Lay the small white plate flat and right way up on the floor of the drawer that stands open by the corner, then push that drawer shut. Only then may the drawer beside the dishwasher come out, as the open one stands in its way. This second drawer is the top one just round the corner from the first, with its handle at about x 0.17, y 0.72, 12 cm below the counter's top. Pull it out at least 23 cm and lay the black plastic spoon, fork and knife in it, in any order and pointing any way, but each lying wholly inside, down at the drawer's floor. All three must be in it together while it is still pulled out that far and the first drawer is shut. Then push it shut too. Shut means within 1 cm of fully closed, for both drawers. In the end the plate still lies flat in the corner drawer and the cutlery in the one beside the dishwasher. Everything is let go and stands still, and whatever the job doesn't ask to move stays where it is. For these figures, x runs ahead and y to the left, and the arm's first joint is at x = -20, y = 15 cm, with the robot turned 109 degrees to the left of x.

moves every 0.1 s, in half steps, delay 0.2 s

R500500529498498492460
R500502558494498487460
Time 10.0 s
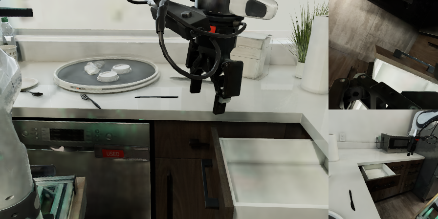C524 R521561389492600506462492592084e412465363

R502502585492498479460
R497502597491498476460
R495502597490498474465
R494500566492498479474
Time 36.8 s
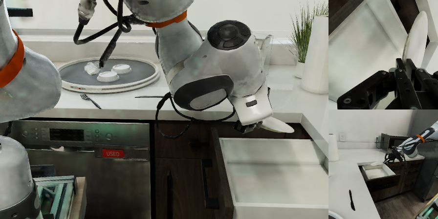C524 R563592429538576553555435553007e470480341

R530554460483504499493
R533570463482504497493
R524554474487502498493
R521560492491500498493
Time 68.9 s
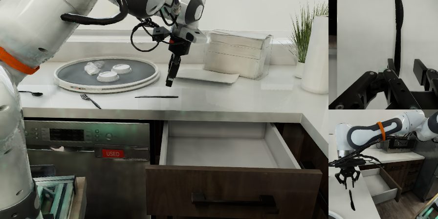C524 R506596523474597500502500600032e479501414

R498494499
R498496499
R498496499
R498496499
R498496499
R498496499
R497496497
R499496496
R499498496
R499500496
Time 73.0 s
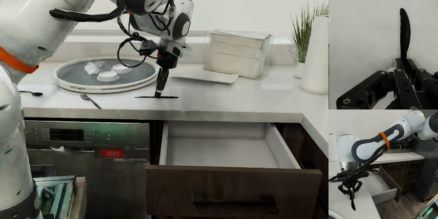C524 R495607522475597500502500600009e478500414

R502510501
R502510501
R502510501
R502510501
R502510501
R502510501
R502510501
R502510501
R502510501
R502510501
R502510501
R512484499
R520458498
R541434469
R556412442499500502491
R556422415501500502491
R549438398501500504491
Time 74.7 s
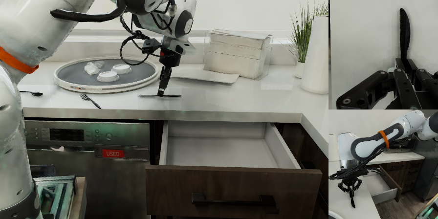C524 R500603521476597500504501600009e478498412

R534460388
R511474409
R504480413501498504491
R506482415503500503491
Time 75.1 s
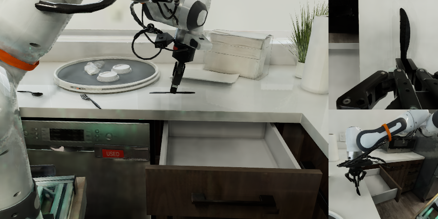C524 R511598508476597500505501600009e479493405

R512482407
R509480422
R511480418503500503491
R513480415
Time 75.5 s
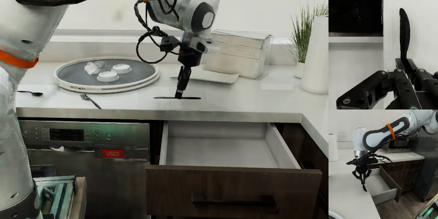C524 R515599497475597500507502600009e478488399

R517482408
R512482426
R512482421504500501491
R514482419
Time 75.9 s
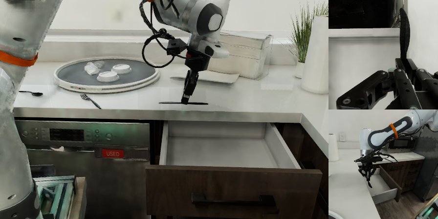C524 R520599486474597500508502600009e477485394

R519484409504500501491
R514482425
R515484423
R514486421504500501491
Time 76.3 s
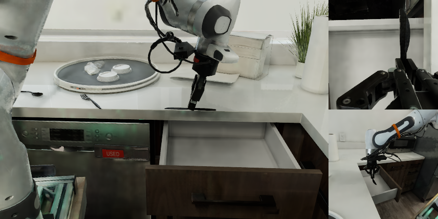C524 R524600475474597500509502600009e476482390

R518488413
R511488430
R513498430504500499491
R511508430
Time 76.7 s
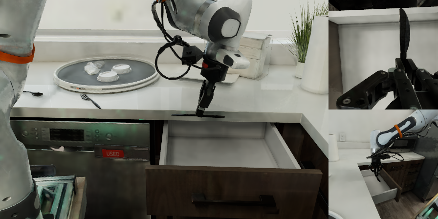C524 R529601464474597501511502599009e475480386

R515518423504500501491
R507512440
R507526446
R504540455
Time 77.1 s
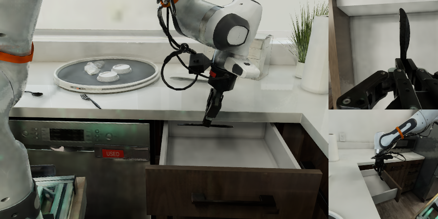C524 R533605454474597501512503599009e475479383

R504558457506498500491
R502548470
R500558479
R500568487
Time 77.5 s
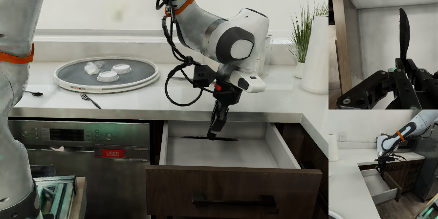C524 R535612448474597502513502599009e477481382

R501580489
R500564492
R499568498
R501566502
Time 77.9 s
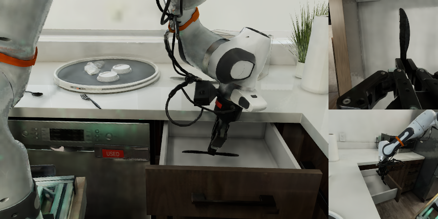C524 R535623445474596503514501599009e482485382

R502564506
R502558506
R502542508
R507532508
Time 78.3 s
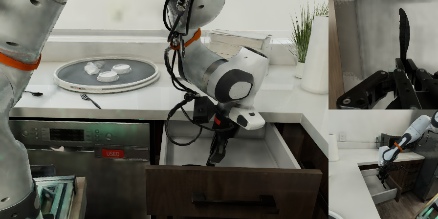C524 R535634444474596503513501599009e487490383

R509524510
R509520510
R509516508
R507516508
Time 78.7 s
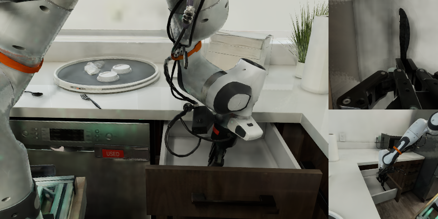C524 R535640444474596503513500599009e489493384

R507514508
R507514508
R507512508
R507508508
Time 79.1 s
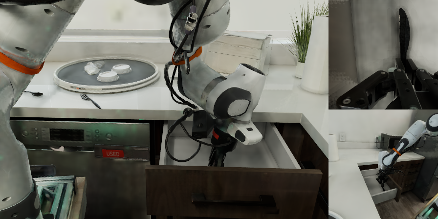C524 R535643444474596503513500599009e491495385

R507502508
R507498508
R506496507
R506496507
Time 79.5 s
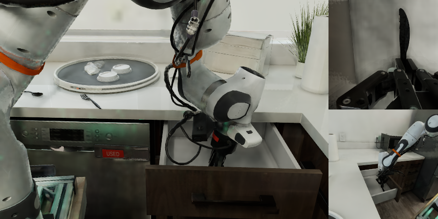C524 R535644445474596503512500599009e491496385

R504496505
R502496506
R499498504
R499498502
hold
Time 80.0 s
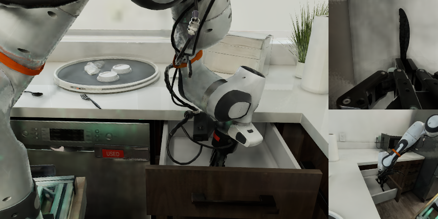C524 R536644445475597503511500599009e492496385

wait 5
R499498498498502501519
R499498498498502501519
R499498498500500500519
R499498498500500500511
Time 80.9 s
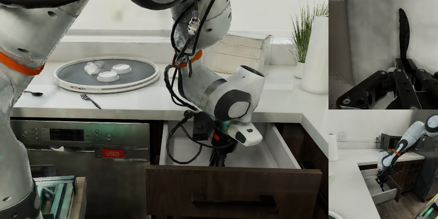C524 R536644446475597503512500599017e492496385

hold
hold
hold
hold
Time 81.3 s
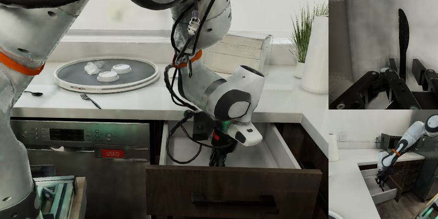C524 R536644446475597503512500599028e491496385

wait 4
R498470499
R498442499
R498396499
R497358497
R487336500
R475326501501504502500
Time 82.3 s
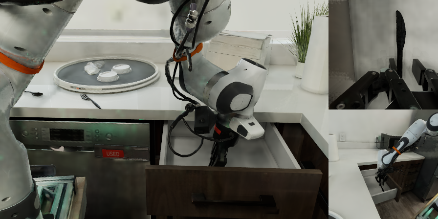C524 R537637446475597503512500599028e489493384

R448336513502508501505
R428348523502512501505
R411386530502514501500
R405418532502518499500
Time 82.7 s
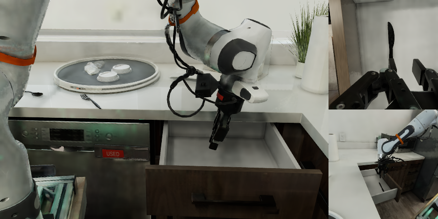C524 R534610449474597503515501599033e475480382

R406442534502520499500
R426464524500518500500
R427476530502518499500
R424482539502520499500
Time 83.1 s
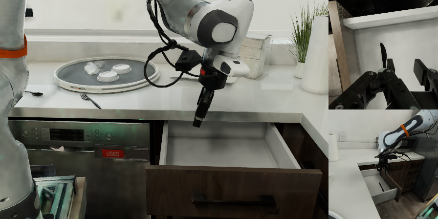C524 R522599454475597504522502598033e464473382

R416486548504522499500
R433488541505520496500
R431488543505520496500
R429490544505522496500
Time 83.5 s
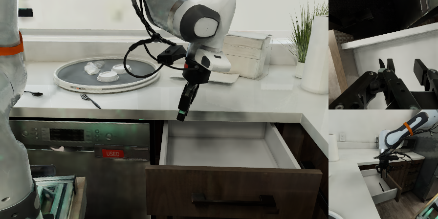C524 R512598460474596505529503596033e458470384

R421490550505524496500
R435492542505520496500
R433490542505520496500
R431490543505522496500
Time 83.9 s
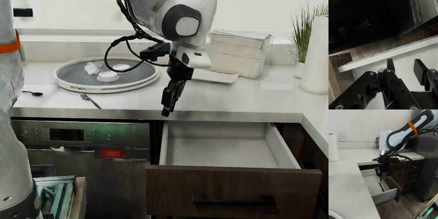C524 R501597466474596507537503593033e453469385

R423490550505524496500
R437490541505520494500
R435490542505522494500
R432490545507524496500
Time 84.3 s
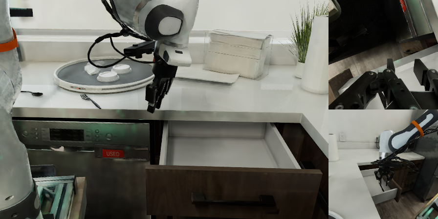C524 R491597472475596509545504589033e448467386

R423490550507524496500
R438490539505520496500
R437488541505520496500
R434488544505522496500
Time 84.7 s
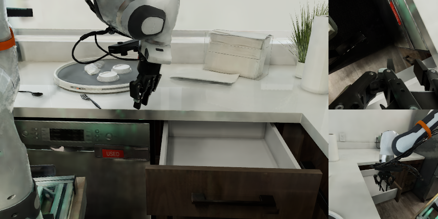C524 R480597478477597511552503585033e444467387

R425488551506526498500
R439490541506522498500
R436490544506522498500
R434490544508522498500
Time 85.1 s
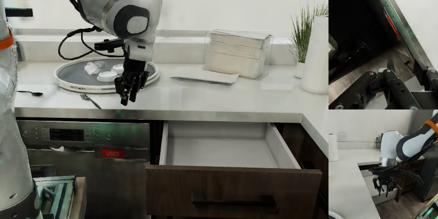C524 R470597484478597512559503581033e441466388

R425490551508524498500
R438490543506520498500
R436492544506522498500
R440492545506522498500
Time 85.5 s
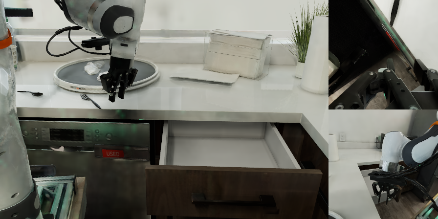C524 R461596489480597514565502576033e439466388

R442494544506520498500
R445496541503518497500
R462498534504514499500
R468500532504512499500
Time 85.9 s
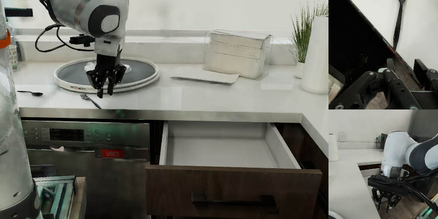C524 R450595495482597516572502569033e437466389

R474500533506510500500
R476500532506510500500
R478498531504508501500
R479496529504508501500
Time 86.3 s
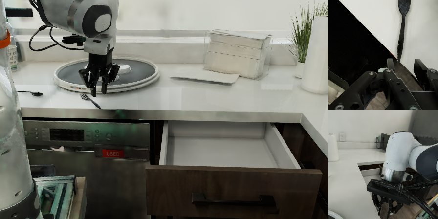C524 R446595497483597517575501566033e437467390

R480496531504508501500
R480494531507506502500
R480494531507506502500
R486494529507506502500
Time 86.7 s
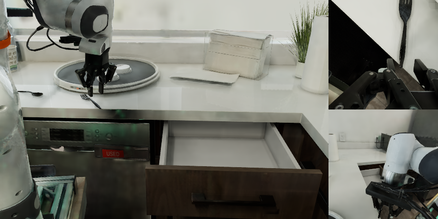C524 R444596498484597517577501564033e437467391

R489496526505504503500
R492496523504504501500
R494496523
R496496522504502501500
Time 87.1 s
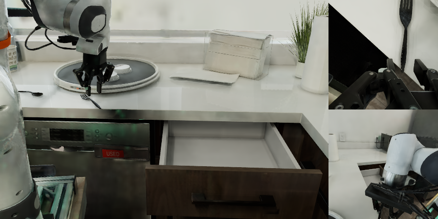C524 R442595499484597518578501563033e437467391

R496494522505502503500
R497496518
R500498513
R500500506
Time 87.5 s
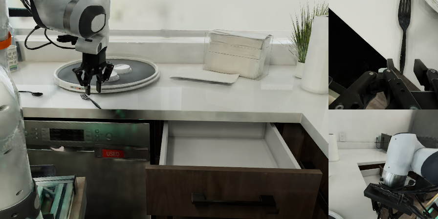C524 R441595501484597519578501563033e438467392

hold
hold
hold
hold
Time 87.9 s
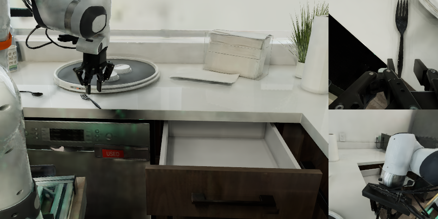C524 R442595502484597520578501562033e439468393

R490512515
R481526528
R481528528
R483538526500500500500
R490542522
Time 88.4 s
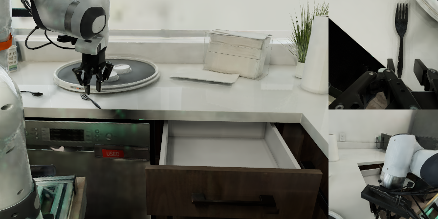C524 R439597505484597520579500562033e441469395

R495540518
R496536516
R496530516
R498520513
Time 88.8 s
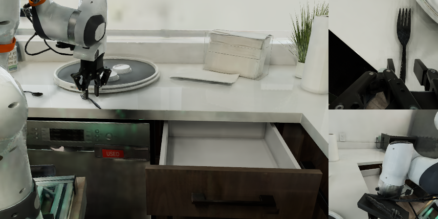C524 R438602507484597520579500561033e445471399

R500518508
R502518506
R503518503
R502520501
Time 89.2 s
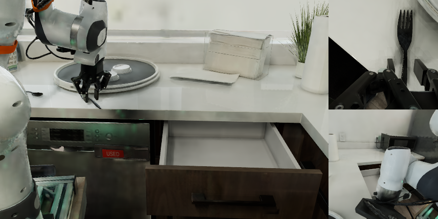C524 R437605508483597520579501561033e448473402

R502516501
R502510501
R502504501
R502504501499500498467
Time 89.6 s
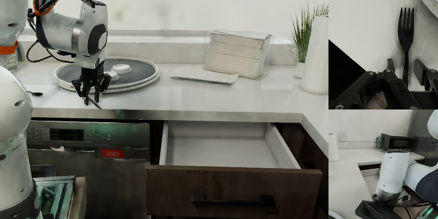C524 R437607508484597520579501561033e449474403

R502504501499500498467
R502504499500500500469
R497506497500500500478
R496506495498500501488
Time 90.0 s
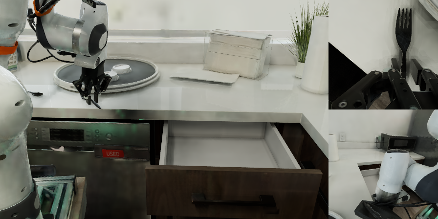C524 R438607509484597521579500561012e449474403

R496506495498500501493
R496506495498500501493
R496506495498500501493
R496506495
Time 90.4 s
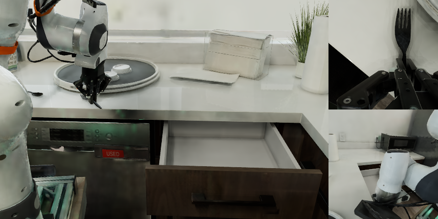C524 R438607509485597521579500561007e449474403

R496506495
R496506495
R496506495
R496506495
R496506495
R496506495
R496506495
R496506495
R496506495
R496506495
R496506495
R505480488
R511452480498498501493
R550428471498488501493
R587404464500478500493
R613416467501472498493
R616438470501470498493
